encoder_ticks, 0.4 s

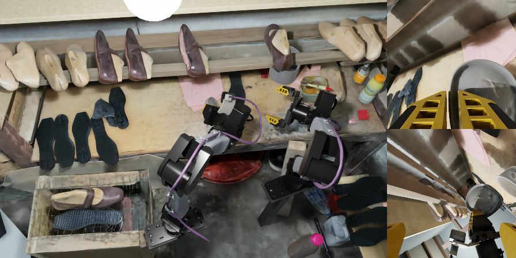R joints -42 62 23 -4 -73 89, 264 -257 175, 80 57 -20, -50 45 -74, 92. L joints -56 96 52 9 -57 6, 337 -24 171, 95 10 -31, -10 -82 -56, 8. Camera -264 261 1104, 49 -18 -86, -35 -94 0
1569,2757,2312,1998,1215,3061,92,1409,3144,2636,2155,1400,2111,8

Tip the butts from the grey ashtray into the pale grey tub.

1569,2757,2312,1998,1215,3061,93,1363,3211,2522,2564,1271,2358,0
